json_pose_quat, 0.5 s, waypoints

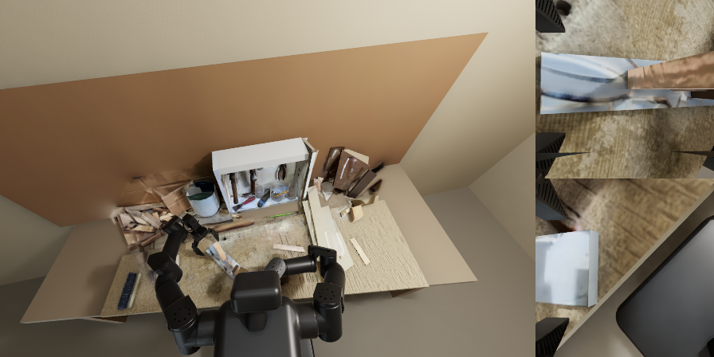R 178 34 8, 18 18 -97, -72 70 0, 108. L 424 290 13, -35 -36 -86, -72 69 0, 108. Camera -57 -53 1244, 63 -3 -77, -8 -100 -3
{"right": {"position": [0.178, 0.034, 0.008], "rotation": [0.121, -0.387, 0.913, 0.050], "gripper": 0.108}, "left": {"position": [0.424, 0.290, 0.013], "rotation": [0.239, 0.378, -0.889, 0.103], "gripper": 0.108}}

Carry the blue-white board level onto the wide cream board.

{"right": {"position": [0.179, 0.033, 0.006], "rotation": [0.119, -0.387, 0.913, 0.049]}, "left": {"position": [0.424, 0.289, 0.013], "rotation": [0.239, 0.376, -0.889, 0.103]}}
